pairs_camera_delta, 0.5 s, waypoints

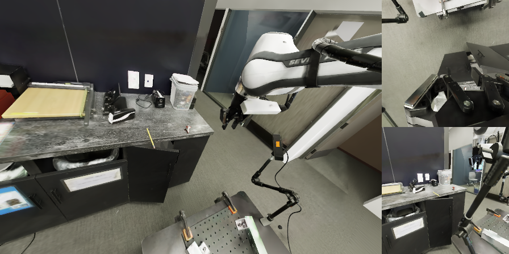R 172 -2 577, -17 72 67, -96 4 -29, 48. Camera 565, 25 -78 -57

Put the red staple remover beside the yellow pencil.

position x=-111 y=+1 z=+168 rotation rx=+7.7 ry=-2.1 rz=+6.1 grip=+1
